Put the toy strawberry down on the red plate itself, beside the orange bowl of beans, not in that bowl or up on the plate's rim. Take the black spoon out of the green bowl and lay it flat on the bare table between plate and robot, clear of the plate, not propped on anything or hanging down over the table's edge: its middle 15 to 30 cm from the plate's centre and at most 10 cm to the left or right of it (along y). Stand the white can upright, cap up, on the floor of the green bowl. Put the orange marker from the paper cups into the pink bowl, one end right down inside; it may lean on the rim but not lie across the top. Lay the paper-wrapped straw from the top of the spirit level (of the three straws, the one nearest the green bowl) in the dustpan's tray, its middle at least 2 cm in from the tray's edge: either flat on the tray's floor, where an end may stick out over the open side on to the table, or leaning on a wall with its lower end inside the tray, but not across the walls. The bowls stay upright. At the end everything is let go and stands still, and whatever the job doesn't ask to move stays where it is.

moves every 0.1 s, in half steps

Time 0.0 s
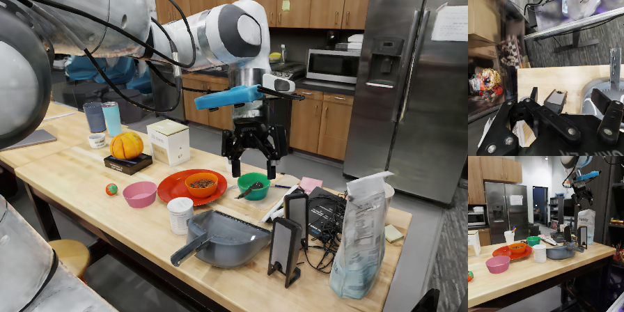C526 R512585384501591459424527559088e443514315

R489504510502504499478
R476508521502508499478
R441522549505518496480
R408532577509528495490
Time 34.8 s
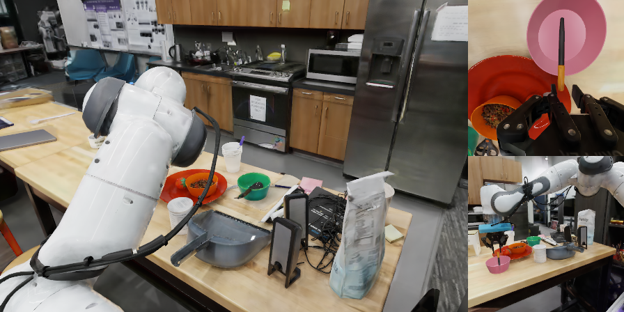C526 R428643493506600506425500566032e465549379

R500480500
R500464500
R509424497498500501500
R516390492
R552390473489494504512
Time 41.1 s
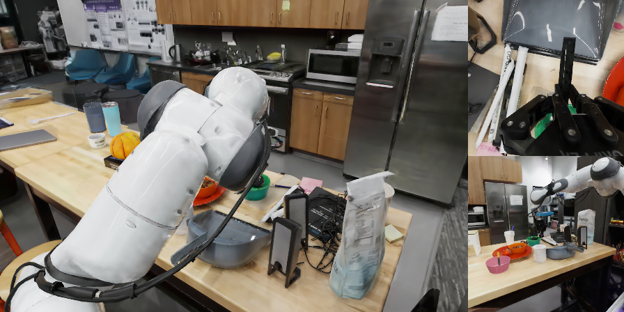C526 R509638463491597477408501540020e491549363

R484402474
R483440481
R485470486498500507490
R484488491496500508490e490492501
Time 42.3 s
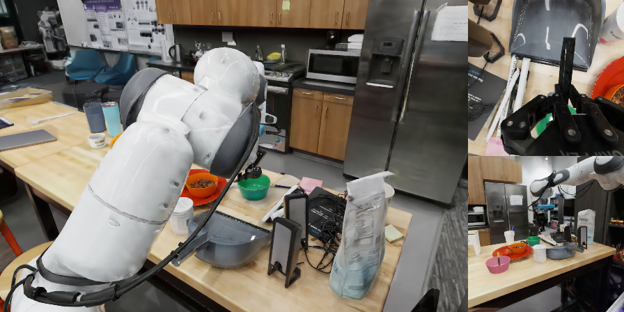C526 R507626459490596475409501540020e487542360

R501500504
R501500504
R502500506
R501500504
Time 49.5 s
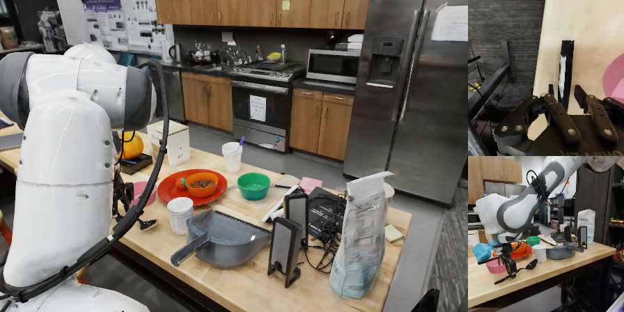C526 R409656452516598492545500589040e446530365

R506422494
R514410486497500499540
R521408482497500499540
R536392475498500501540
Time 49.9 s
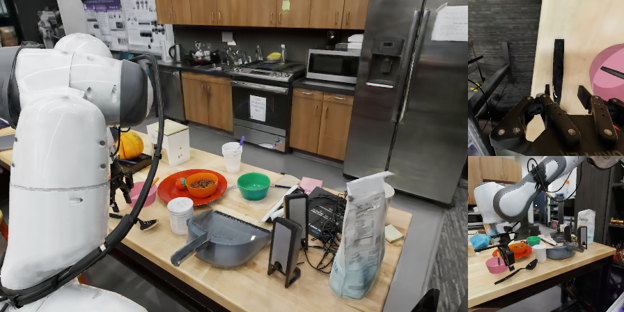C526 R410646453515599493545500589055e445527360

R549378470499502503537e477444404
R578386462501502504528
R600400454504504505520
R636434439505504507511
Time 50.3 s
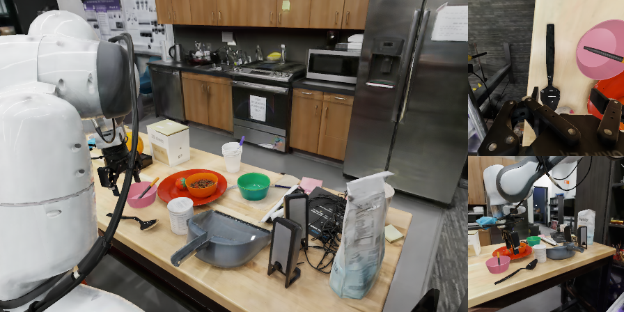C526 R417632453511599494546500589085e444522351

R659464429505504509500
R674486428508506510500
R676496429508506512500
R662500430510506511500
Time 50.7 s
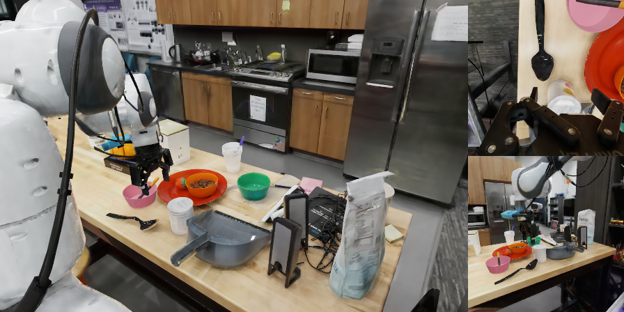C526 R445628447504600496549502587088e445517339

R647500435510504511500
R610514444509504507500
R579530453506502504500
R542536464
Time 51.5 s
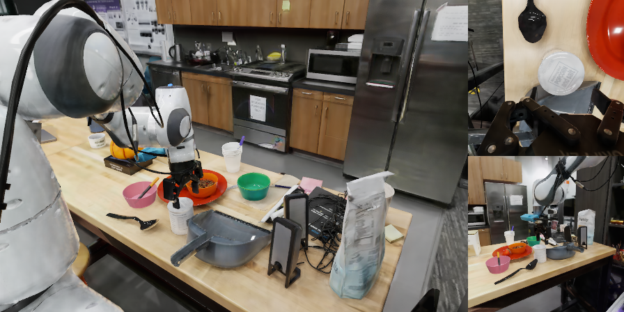C526 R464635440500600499550501586088e446516335

R504502488
R504502488
R502500489
R501498491
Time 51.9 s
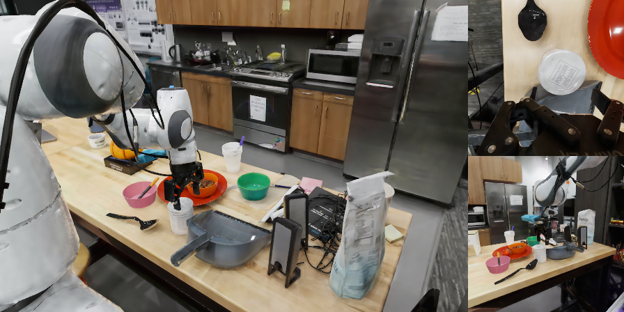C526 R465636439500600499550501586088e446516335

R497494492
R498494494
R497494497
R497496499
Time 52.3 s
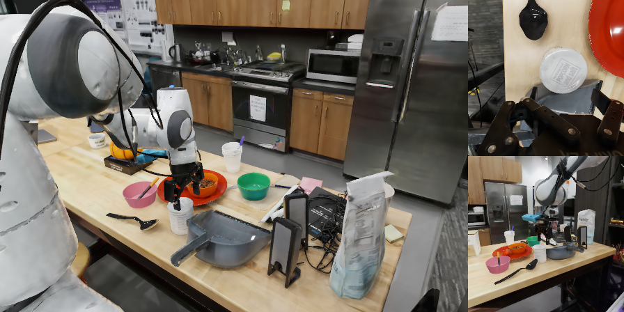C526 R465635438500600499550501586088e446516334

hold
hold
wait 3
R501512502
R499520503
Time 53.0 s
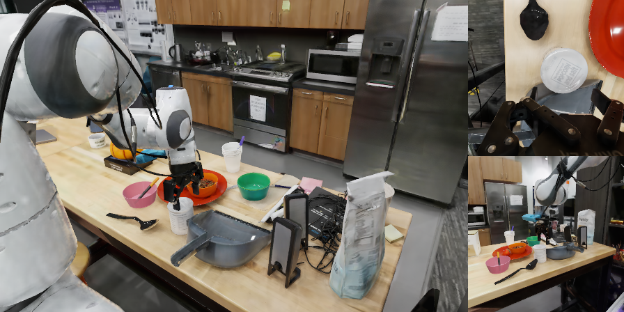C526 R465635438500600500550500586088e446516334

R499532504
R498542507
R493546511
R488548515
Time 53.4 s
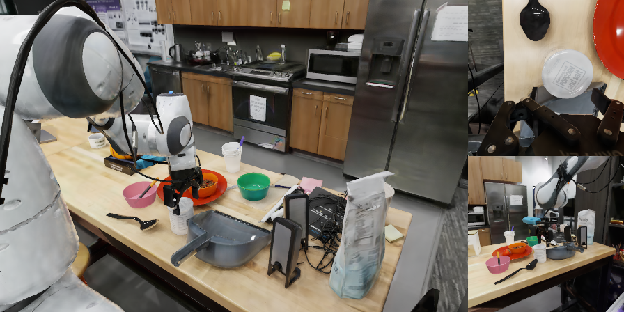C526 R464639438499600500550500587088e446516335

R480542522
R475536526
R477530525
R481524526
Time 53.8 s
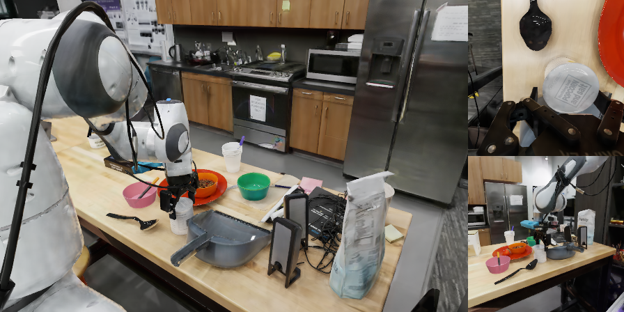C526 R460644439498600500550501587088e448517338

R488518521
R494514519
R498510518499502496460
R500508517499502496460
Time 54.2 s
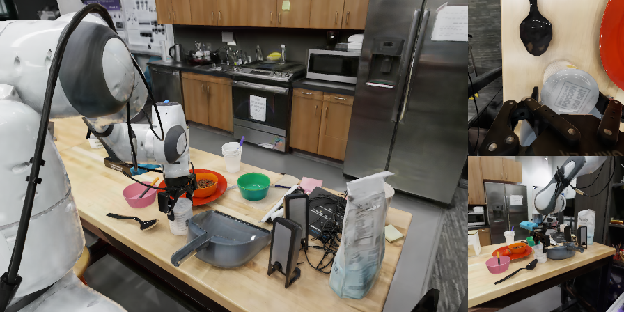C526 R459645440498600500550501586086e448517339

R502508516499502496460
R502508516499500496460
R502508516499500496460
R501508515499500498460
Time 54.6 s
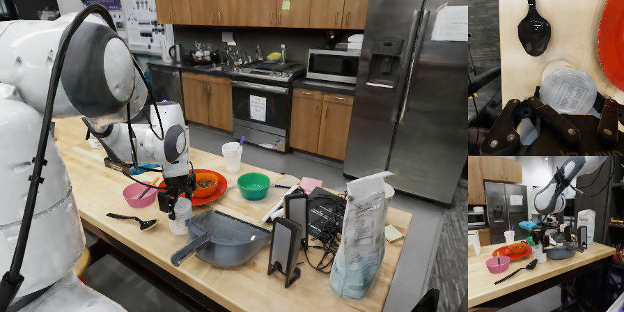C526 R459645440499600500550500587079e448517339

R500508513
R500508506
R501508502
R500508500
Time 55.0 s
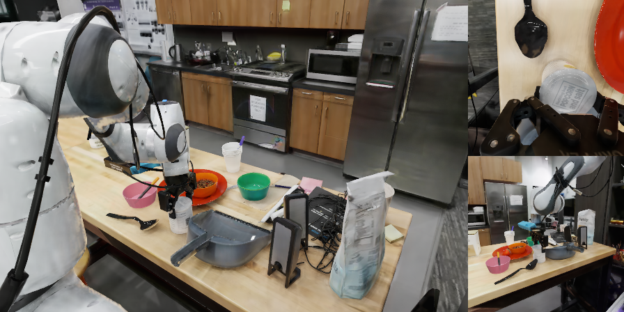C526 R459645442500600501550500586079e448518340

R500508500
R500508500
R499508498
R499508498
R499508498
R499508498
R499508498
R499508498
R499508498
R499508498
R499508498
R499508498
R499508498
R497492503
R493478509
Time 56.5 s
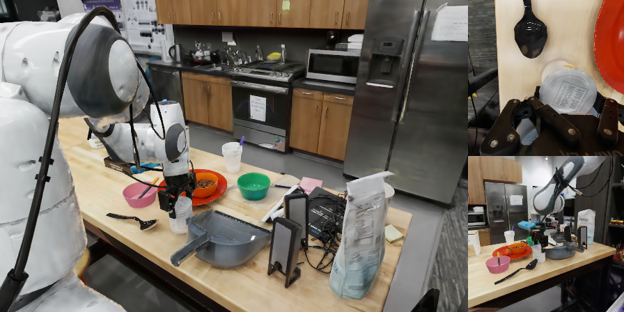C526 R459645442500600501550500586079e448518340

R489442512
R491408512
R505384513498494501490
R515370512498486501490
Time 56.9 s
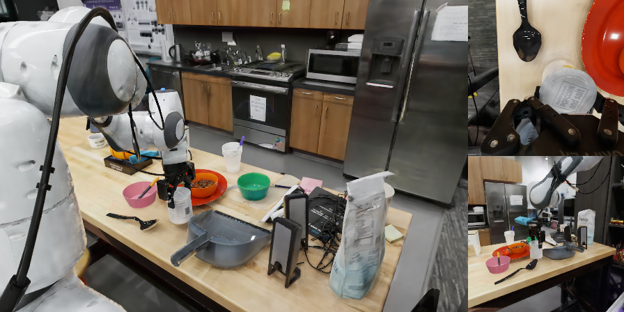C526 R458639446500600500550500587079e448518340

R539392520498466501490
R559418530499448503490
R580448542497432503490
R597468553497422503490
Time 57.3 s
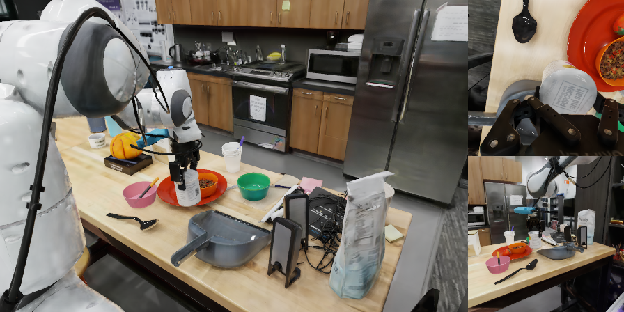C526 R465626451501600501531498595079e448517339

R605480563495414504490
R608486570495412504490
R607484575494410502490
R608482576496410501490
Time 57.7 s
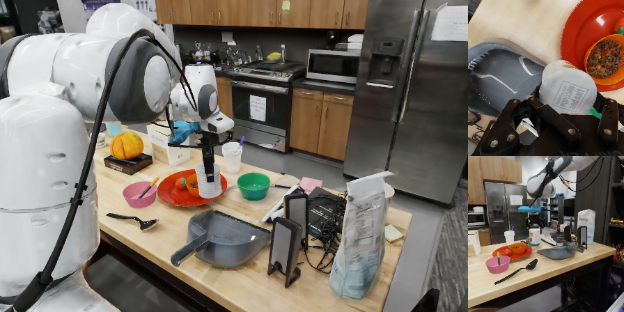C526 R483625462500600501484499599079e458523349

R606478577496408501490
R605476575496408501490
R604474578496408501490
R602474578496410501490
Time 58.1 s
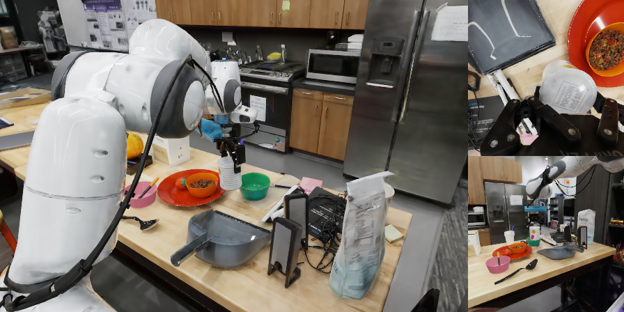C526 R498625471501600501448500585079e467530358

R598476578496412501490
R593476577497416503490
R575492567497428503490
R560508555499440503490
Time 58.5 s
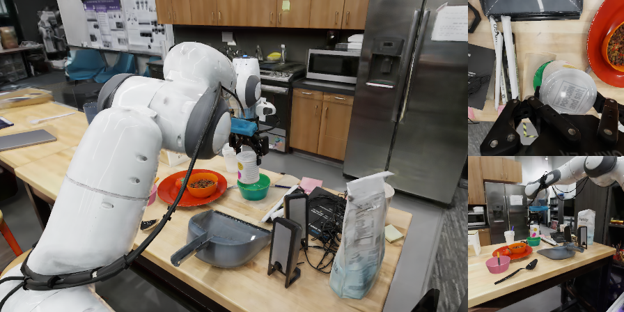C526 R513625481501600499419501558079e476541368

R533518539499460503490
R513520525499474503490
R500502513499482503490
R494482506500486500490
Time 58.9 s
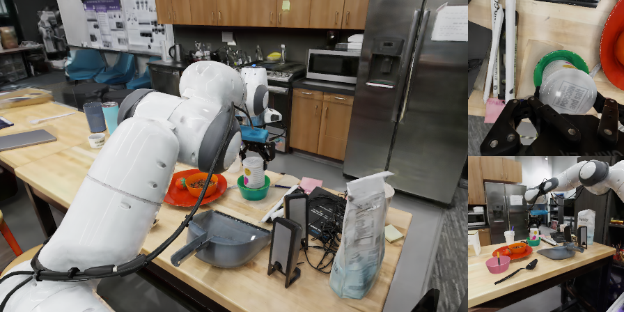C526 R518633486500600499412500547079e480550373

R495468504500490500490
R494464502500490500490
R494466500500490500490
R493470498500490500490
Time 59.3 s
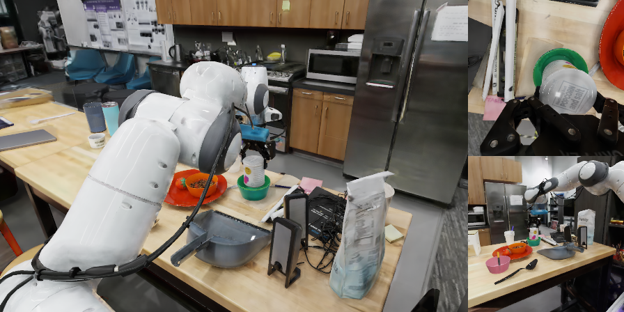C526 R518632487500600500411500545079e480550373

R492474496500492500490
R494482494
R495488493
R497492492
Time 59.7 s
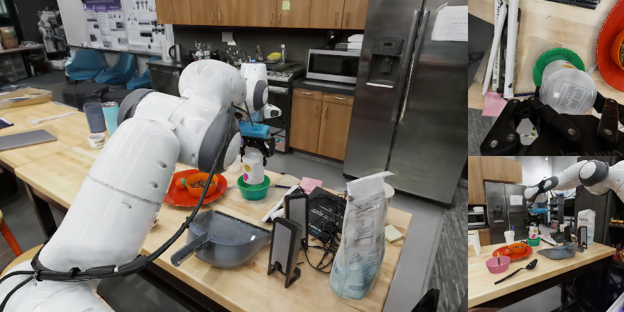C526 R517629487500600500409500543079e480550373

R498496494
R498498494
R496500495
R496502495
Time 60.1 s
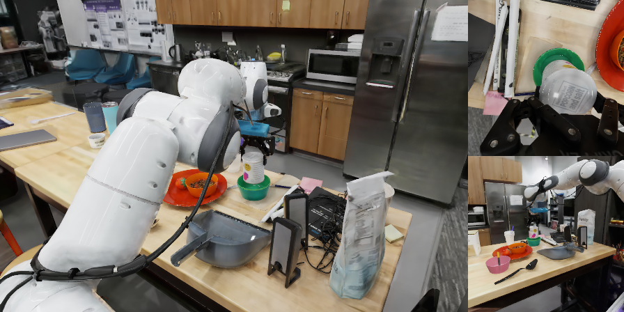C526 R517629487500600500409500542079e479550373

R496504495
R499502496
hold
hold
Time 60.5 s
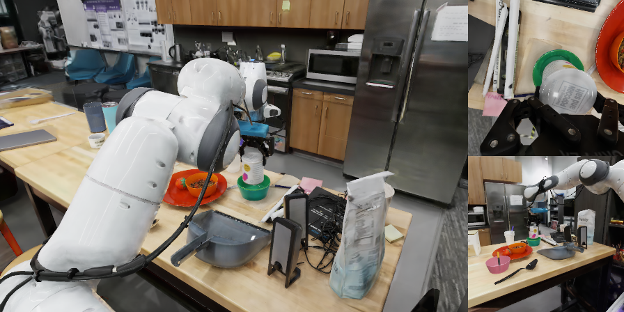C526 R517629486500600499409500542079e479549373

hold
hold
hold
hold
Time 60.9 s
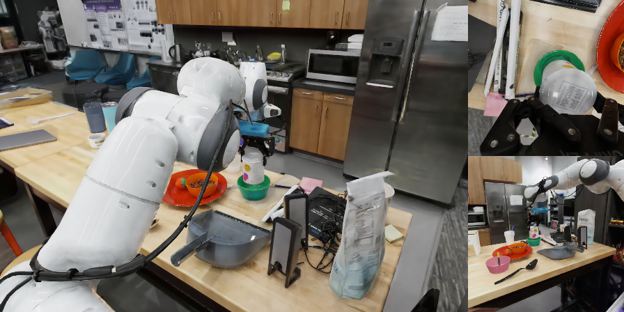C526 R517629486500600499409500542079e479549373

hold
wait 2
R502512512
R505522521
R504538524
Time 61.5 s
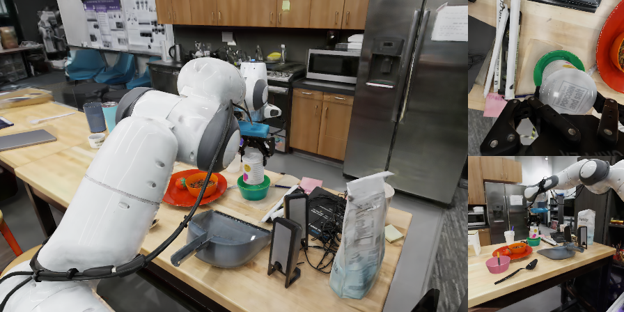C526 R517629486500600499410500543079e479549373

R506552528
R505562526
R504566524
R505560520
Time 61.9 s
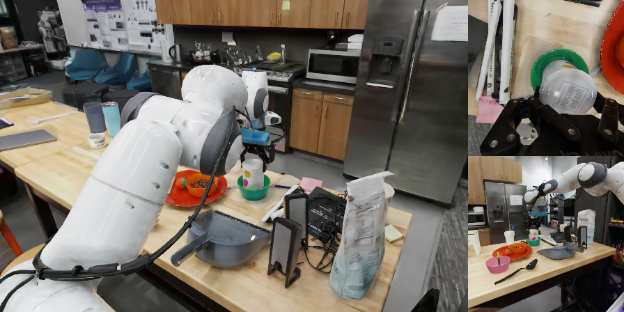C526 R517636487499600499410499543079e480552374

R505552515
R505542513
R504534511
R504526511
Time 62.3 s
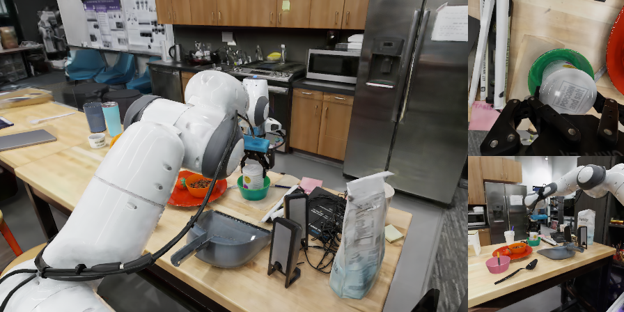C526 R517641487498600499410498543079e481554375

R504522511
R504518511499502496514
R506516511499502496510
R506514511501502496510
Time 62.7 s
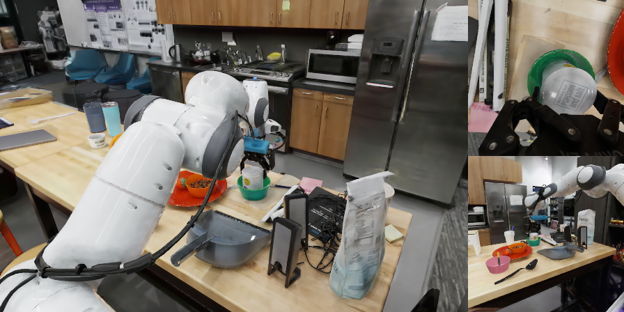C526 R517643487498600499410498543086e481554375

R507512513501500496505
R504514511
R504514511
R506512511
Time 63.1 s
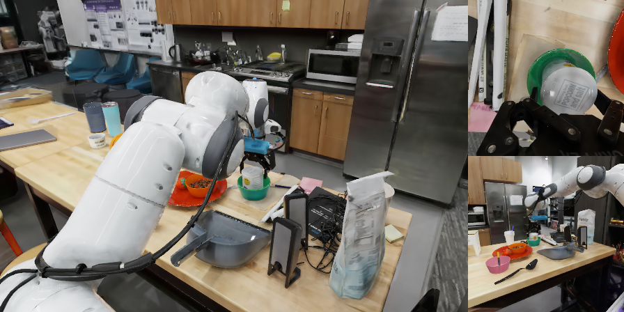C526 R517643487498600500410498543088e481554375

R505510509
R505506509
R505500507
R503498508
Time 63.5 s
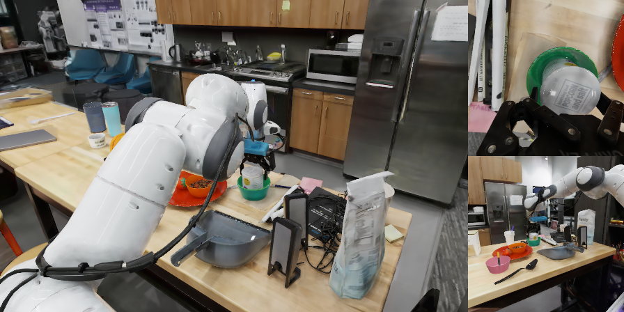C526 R517645488500600499410500543088e481555376

R502496506
hold
hold
hold
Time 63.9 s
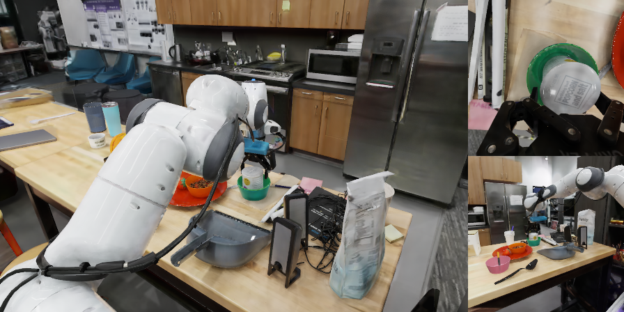C526 R518644489500600500410500543088e481556376

R499500496
R498500494
R498500494
R498498494
R498498494
R499498496
R499498496
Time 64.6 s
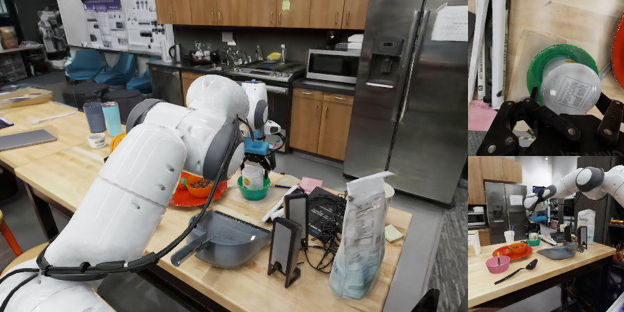C526 R518645489500600500410500543088e481556376

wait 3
R499484498
R497470499
R497450499
R497434499
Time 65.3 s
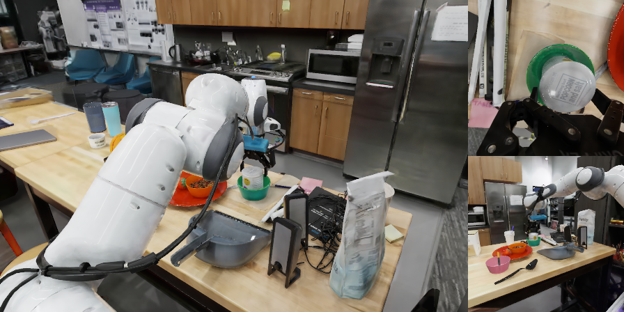C526 R517641489500600500410500543088e481555376

R499418496
R498408494
R503426473493502505460
R507446453486504509460
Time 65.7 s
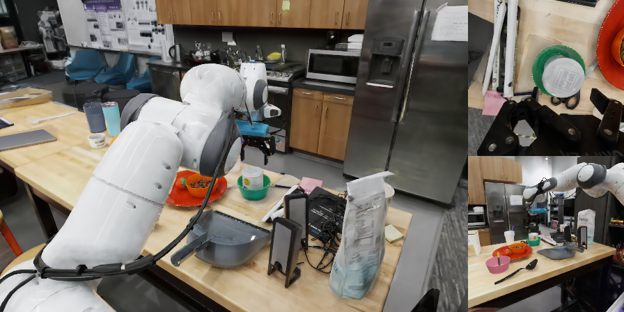C526 R517630488500600498410501543086e480553375

R515482412472508518460
R522510382463512526460
R526528357454516533465
R529538348452518538474
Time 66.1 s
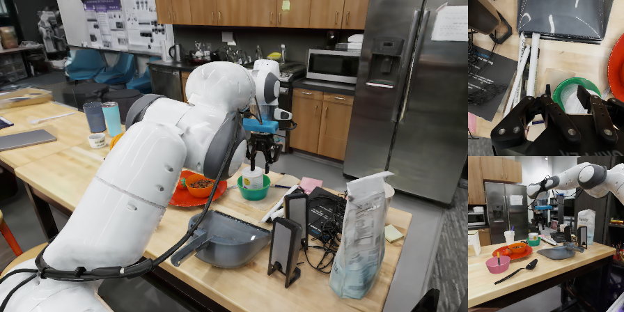C526 R521627470492597478412504548049e482553374

R527550361456518537483
R522558378461516535492
R511572418474510528500
R502584453484506521500
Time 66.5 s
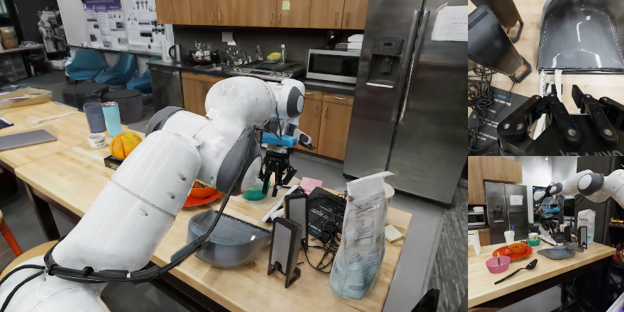C526 R527636446475586456417504556032e489560374

R494576483495504515500
R489562500500502511500
R490536508505502507500
R493518511506502504500
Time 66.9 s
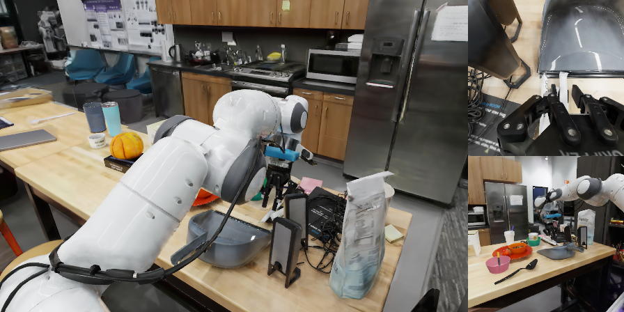C526 R526645444471583452417503556032e491564374

R496508514508500504500
R496506514508500504500
R496506514508500504500
R496506514508500504500
R498506511507500502500
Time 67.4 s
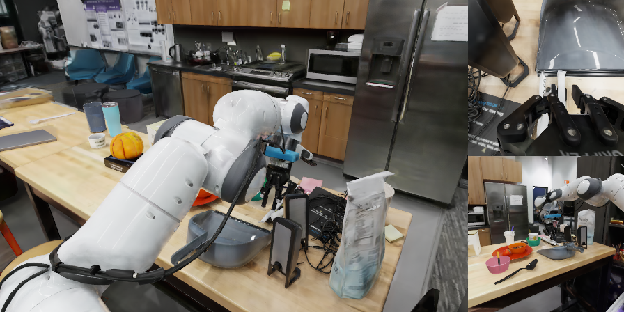C526 R526645445470584454417501556032e491565374

R500506506
R498504501
R497502497
R496500495
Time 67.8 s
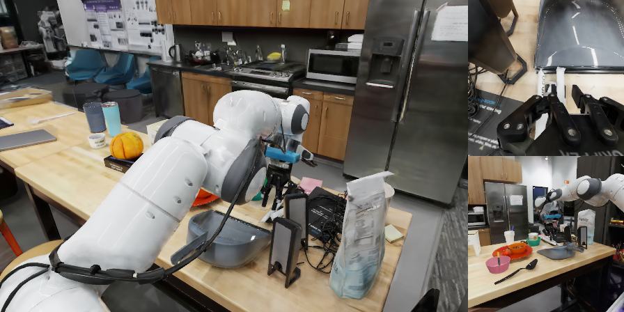C526 R526646446470584456417500556032e491565374

R496498495
R498496494
R499496496
R499496496
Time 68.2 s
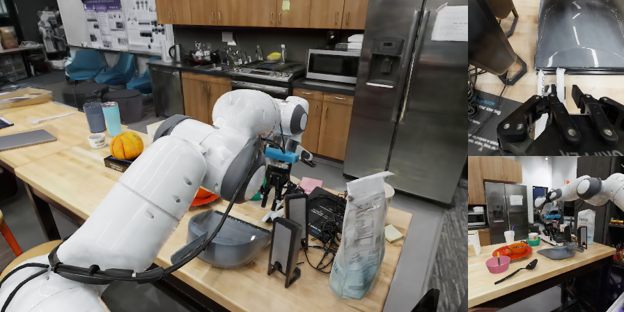C526 R526646446470584455417500556032e491564374

R499498498
hold
hold
hold
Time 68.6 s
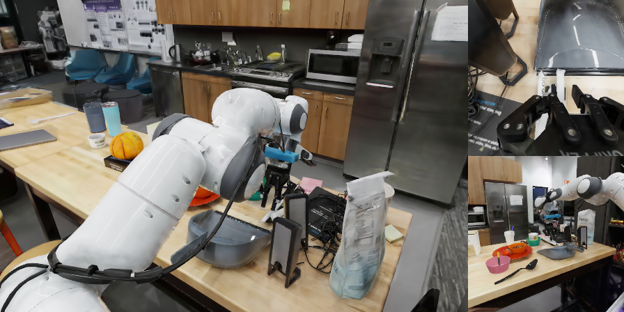C526 R525646445470584455417501556032e491563374

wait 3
R494504489
R486508479504502499500
R477514464507502495500
R468514452509502495500
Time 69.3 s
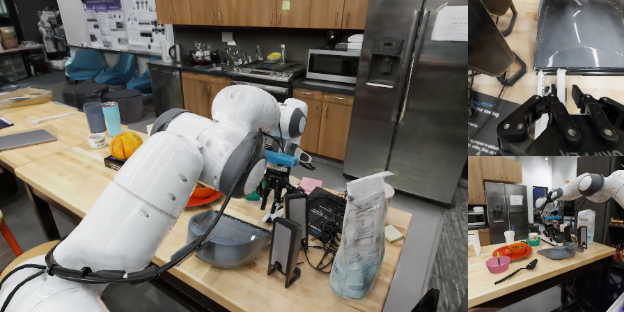C526 R525649444471586458417500556032e491559372

R468516452505502496500
R471520459
R476522474
R481524488
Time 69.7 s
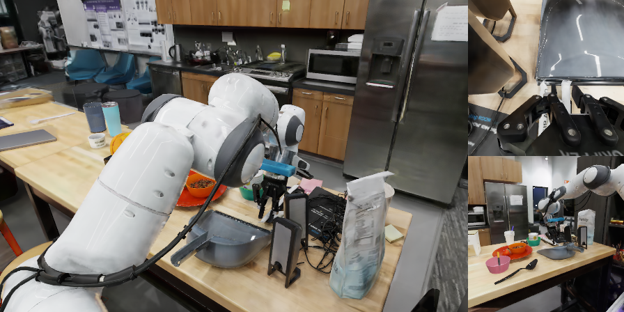C526 R523652438472587459417500556032e490551367

R484518497
R488512502
R491502505502502499468
R494498506501502497468
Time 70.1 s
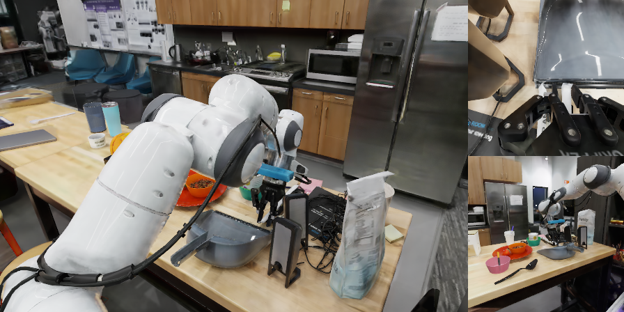C526 R522655438472587459417500556025e490551367

R494494506501502497471
R494494506502500499480
R494494506502500499485
R494494506500500500485
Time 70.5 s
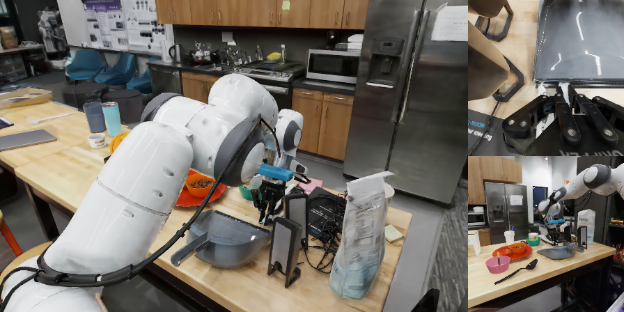C526 R521655438472587459417500556015e490551366

R496496506500500500485
R499496503
hold
R504500499
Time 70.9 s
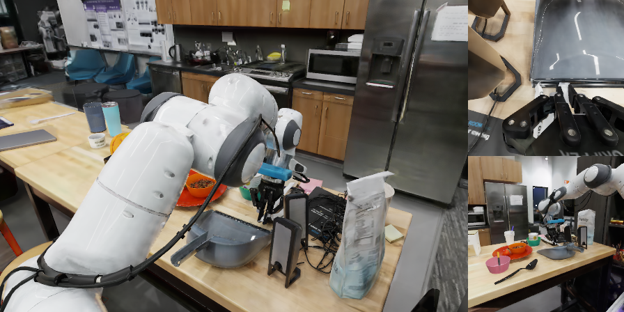C526 R521654439472587460418499557015e490550366

R504500499
R502482495
R499464490
R495452487
R494444483
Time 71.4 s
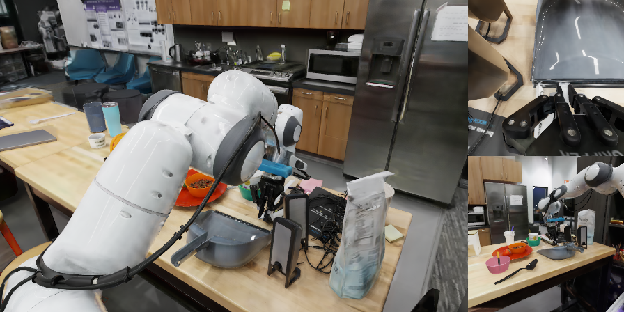C526 R521650439472588460418499557015e489549365

R492458484
R493476486
R493490487
R494498489
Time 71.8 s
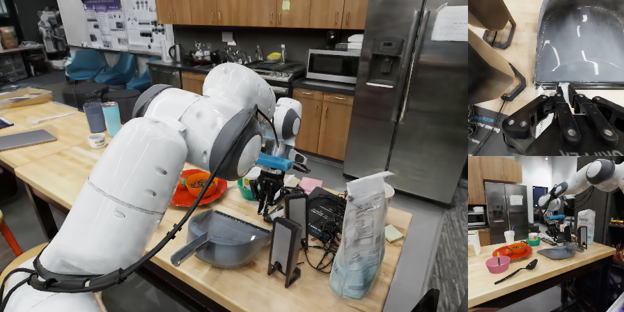C526 R521646438473588460417500556015e488547364

R495500491
R495498493
R496498495
R497498497
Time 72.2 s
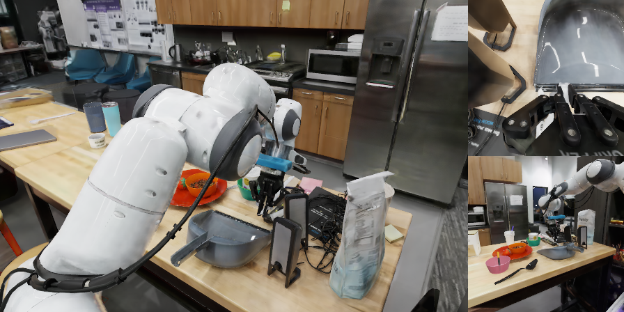C526 R520646437473587459417500556015e488547364

hold
hold
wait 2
R490500489
R481500477
